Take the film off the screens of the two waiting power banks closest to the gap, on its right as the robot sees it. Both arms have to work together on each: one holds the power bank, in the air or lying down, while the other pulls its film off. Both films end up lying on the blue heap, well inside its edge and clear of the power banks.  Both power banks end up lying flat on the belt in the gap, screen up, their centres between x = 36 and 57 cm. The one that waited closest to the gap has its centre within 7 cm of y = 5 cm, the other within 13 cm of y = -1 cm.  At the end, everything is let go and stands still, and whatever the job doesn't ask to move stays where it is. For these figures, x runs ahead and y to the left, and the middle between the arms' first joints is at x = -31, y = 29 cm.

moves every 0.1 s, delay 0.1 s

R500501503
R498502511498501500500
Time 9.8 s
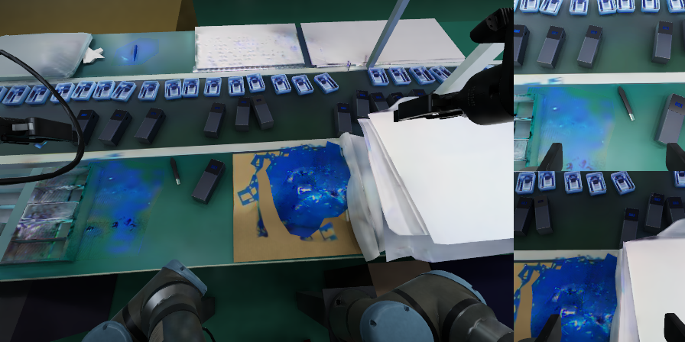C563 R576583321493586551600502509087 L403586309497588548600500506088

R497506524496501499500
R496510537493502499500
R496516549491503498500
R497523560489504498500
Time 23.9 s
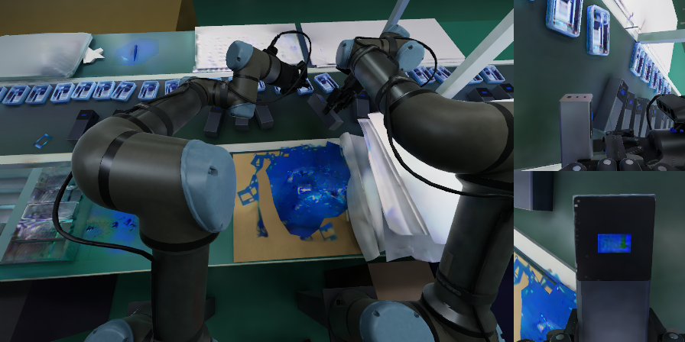C563 R569665396450582471574558535056 L542636406574557535551418526002

L489490496
hold
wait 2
L500502496
L501510486
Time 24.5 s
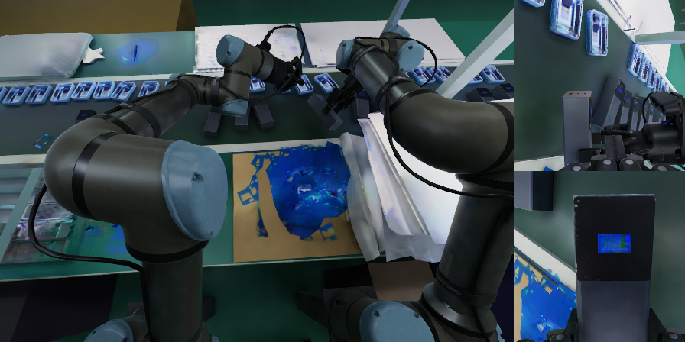C563 R569665396450582471574558535056 L539634405574557535551418526002

L503520471501499501499
L505529454
L505535440500498500499
L504537429
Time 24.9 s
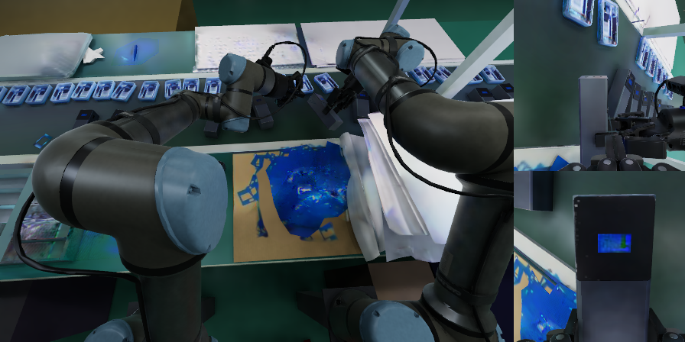C563 R569665396450582471574558535056 L541643391573558536552418526002

L501536422500498500499
L498533419
L495528421501498500499
L494522429
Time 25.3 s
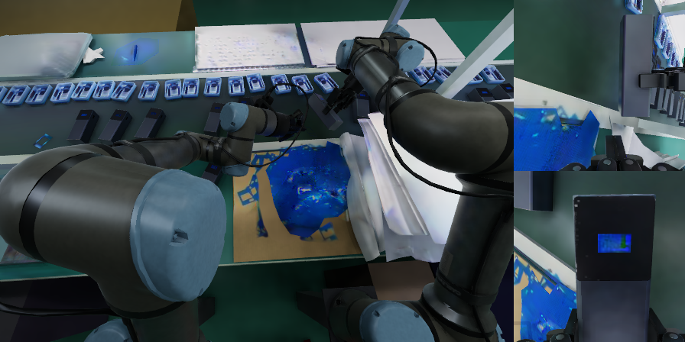C563 R569665396450582471574558535056 L541656363572558538551418527002

L495515443500498500499
L497509463
L499504484
L500501496
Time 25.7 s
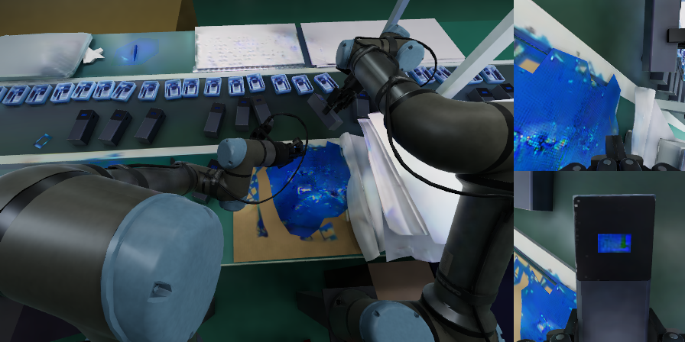C563 R569665396450582471574558535056 L539660347572558539551418528002

hold
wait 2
R496504501502504494490 L501504499
R492508503503507489490 L502508498
R488510503504510484490 L502512497
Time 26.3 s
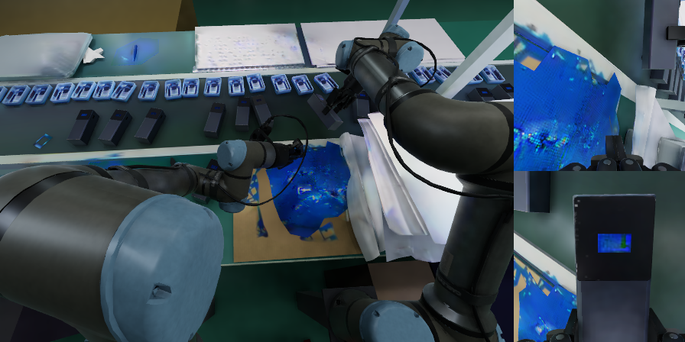C563 R568667397454585474579552533056 L540661347572557539550418527002

R488509504504510484490 L502513497
R488510502504510484490 L502513497
R488510503504510485490 L502513497
R489510503503509485490 L502512497
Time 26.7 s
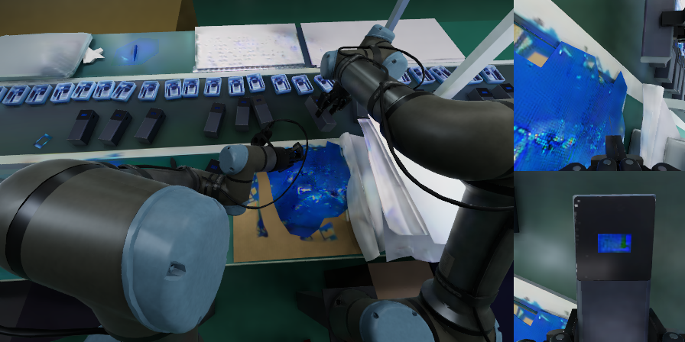C563 R564671398470594484591534525056 L541665346572557539550418527002

R489509503503510484490 L502512497
R489509503503509484490 L502512497
R488509503504510484490 L502512497
R489510503504509485490 L502512497
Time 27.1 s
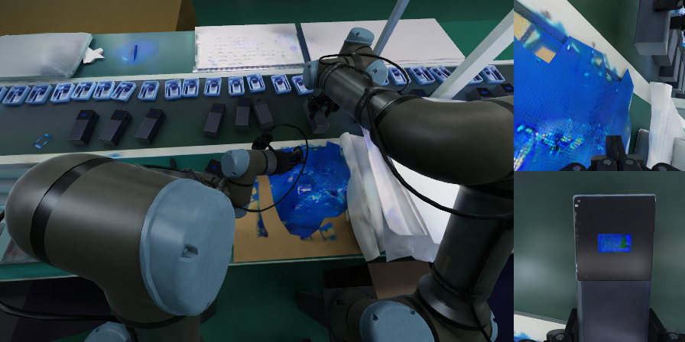C563 R560675399487599491598514515056 L541669345572557539550418527002

R489510503504510484490 L502511497
R493511502503506490490 L502511497
R496513501502503495490 L502511497
R499514499 L502511498
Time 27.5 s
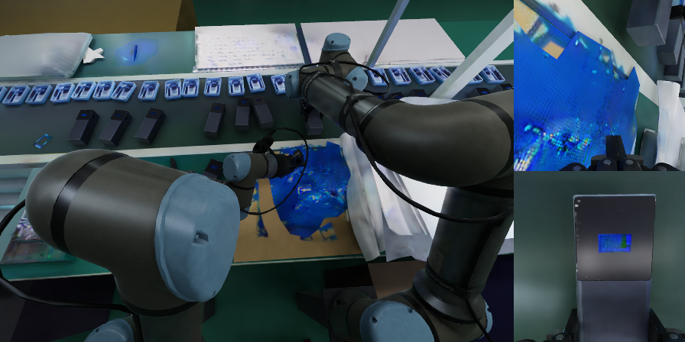C563 R557678400500600496600500506056 L542672344572557539550418527002

R499514499 L501510498
R499510499 L501509498
R500507499 L501507498
R500504499499499500531 L501506498500500500520
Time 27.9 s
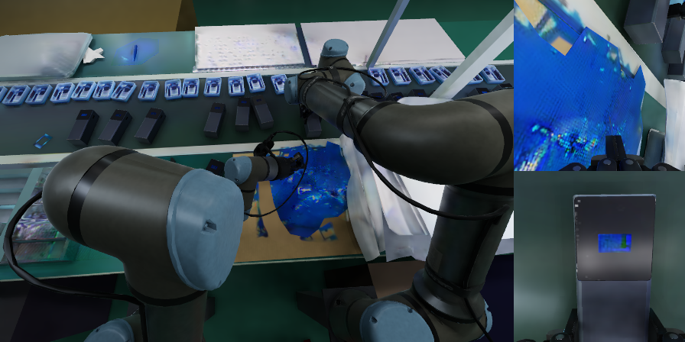C563 R557682400501600496600500506056 L543675344572557539550418527002

R500504500499499500531 L500504499500500500520
R500503500499500500531 L500503499500500500520
R500502500500500500524 L500502500500500500507
R500501499500500500511
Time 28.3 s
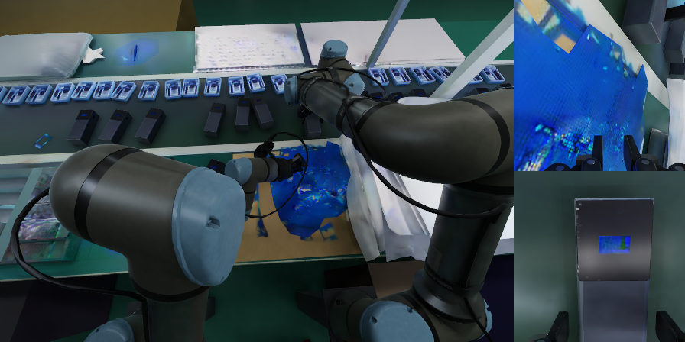C563 R557682400501600495600500506087 L543676343572557539550418527022

hold
R500494499 L496496497
R500485500 L491492495
R500474500 L482478491
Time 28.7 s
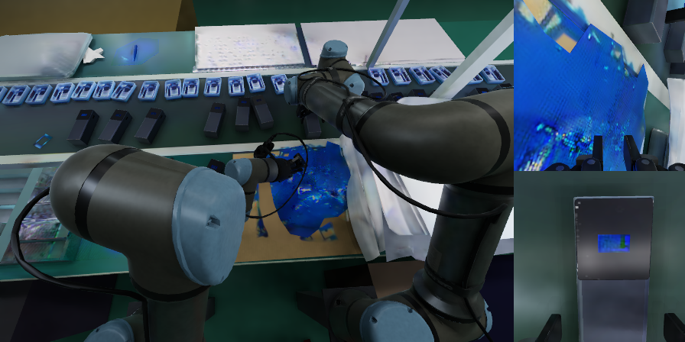C563 R557681400501600495600500506087 L542675342572557539550418527022

R499467501 L476468489
R500466500 L477458489
R500468501 L481458491
R500481500 L490473496
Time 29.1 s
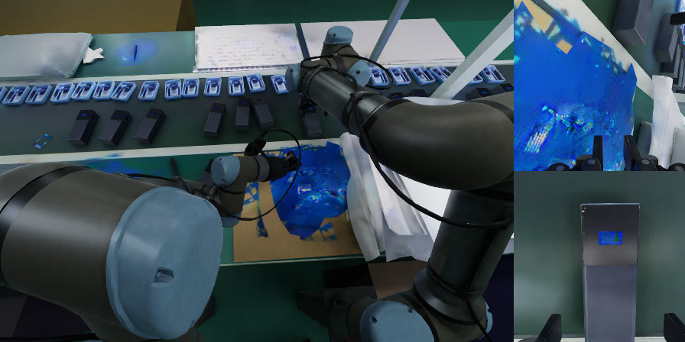C563 R557670399501600495600500506087 L534662339572557539550418527022

R499491501 L495488498
hold
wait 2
R515499509501502500500
R555501529502507500500
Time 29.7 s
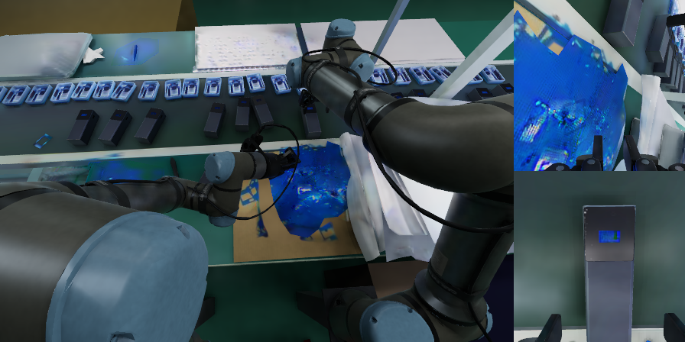C563 R558667400500600496600500506087 L533660338572557539550418527022

R608504548503513500500
R646510552503516500500
R602508531502511500500
R592509519502510500500
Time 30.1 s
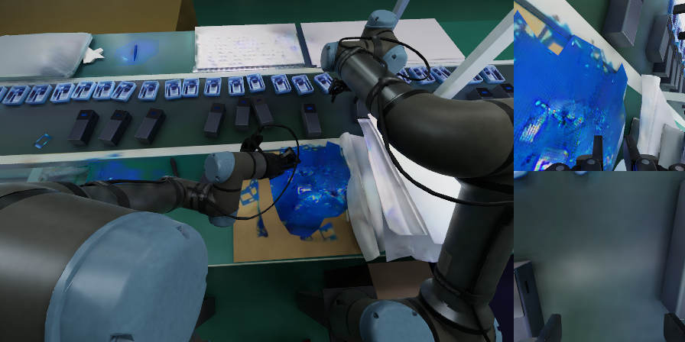C563 R599669418500600500599500490087 L533659338572557539550418527022

R566507509501507500500
R557506508501506500500
R515504501
R500502499
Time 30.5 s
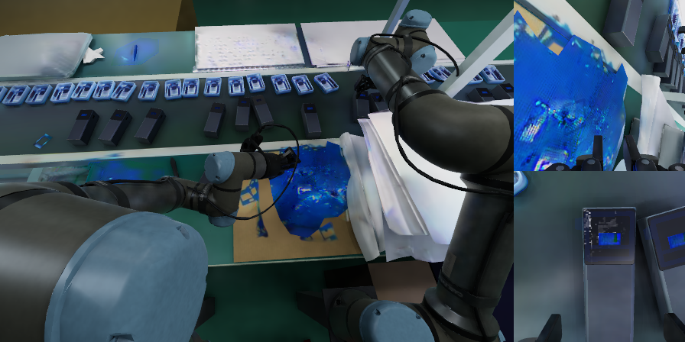C563 R616670420500600501599500483087 L533659338572557539550418527022

R500502499
R500502499
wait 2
R500507500500500500490
R500513500500500500490
R500517500500500500490
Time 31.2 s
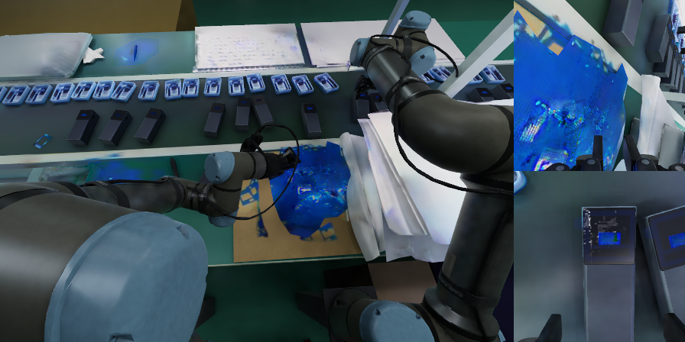C563 R616672420500600501599500483077 L533659338572557539550418527022

R500517500
R500514500
R500514500
R500514500
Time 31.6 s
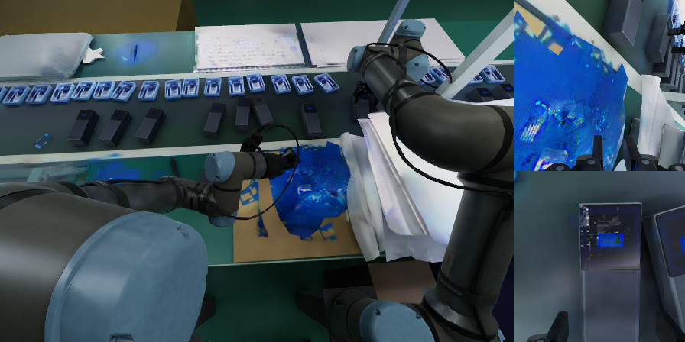C563 R616677420500600501599500483077 L533659338572557539550418527022

R500517500
R500517500
R500514499
R500511499
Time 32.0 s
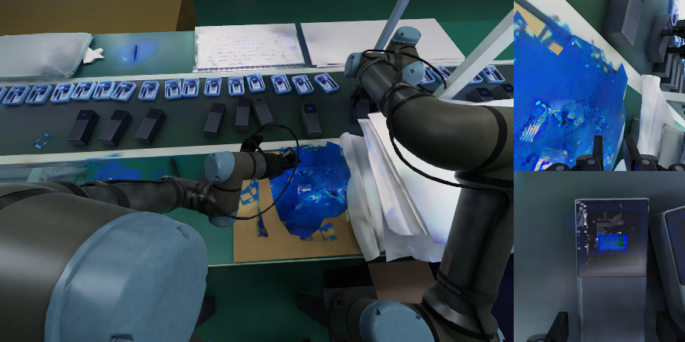C563 R616683420500600501599500483077 L533659338572557539550418527022

R500506499
R500503500
R500501500499500500460
R500501500499500500460
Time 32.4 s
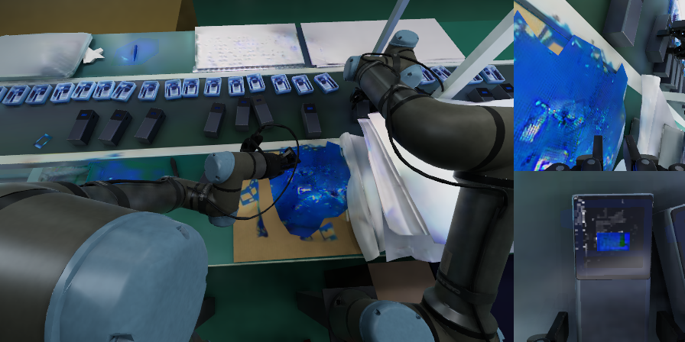C563 R616684420500600501599500483076 L533659338572557539550418527022

R500500500500500500460
R500499500500500500460
R500500500500500500460
R500500500500500500460
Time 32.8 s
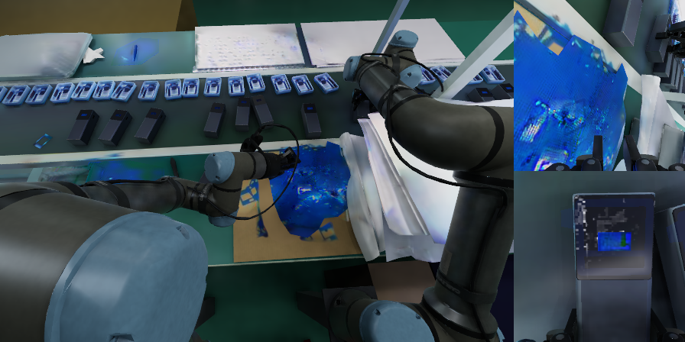C563 R615685420500600500599500483056 L533659338572557539550418527022

R500500501500500500460
hold
hold
hold
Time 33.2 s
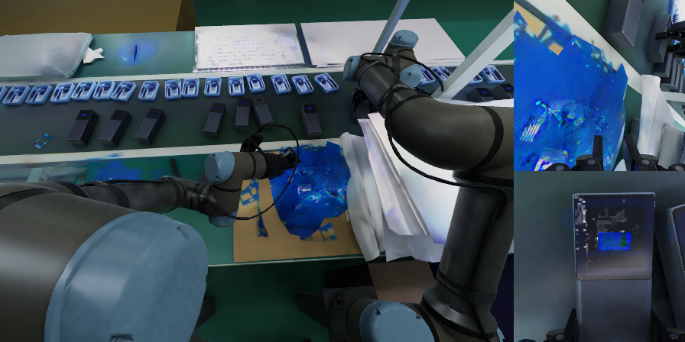C563 R615685420500600500599500483056 L533659338572557539550418527022

hold
R499491501
R498482501
R487475495500494505490
R477473489500488511490
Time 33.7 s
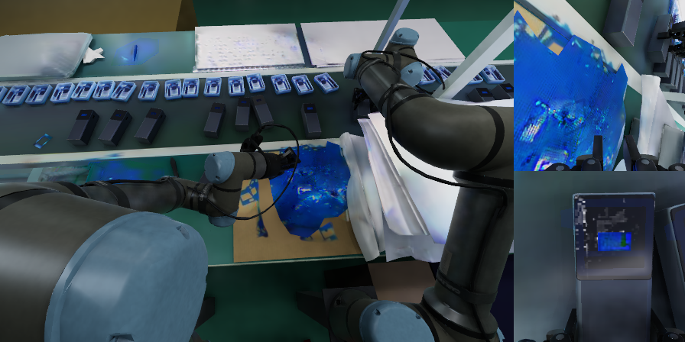C563 R614681420499600500599501484056 L533659338572557539550418527022

R470475484499484516490
R471477483498484517490
R472476484498485516490
R471475485499484516490
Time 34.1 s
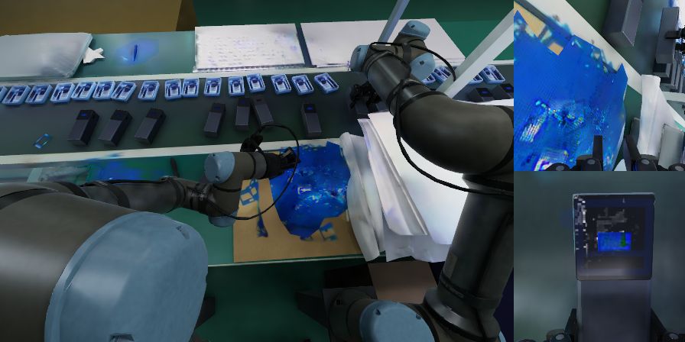C563 R603673413479598495598521504056 L533659338572557539550418527022

R472475485499485516490
R471475484499484517490
R472475484498485517490
R471475484499484516490
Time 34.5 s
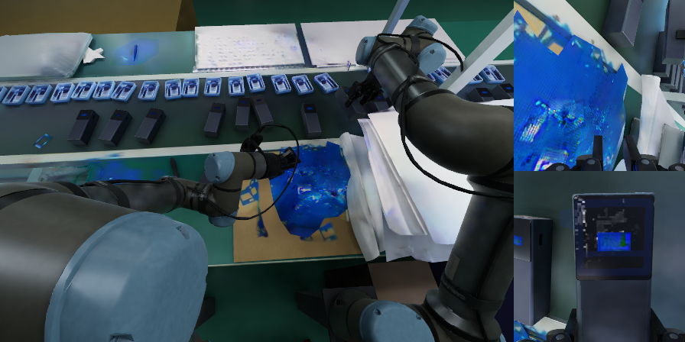C563 R593666407461591486589541522056 L533659338572557539550418527022

R471476484499485516490
R471478483498484516490
R481484490499490511490
R492493496500495505490
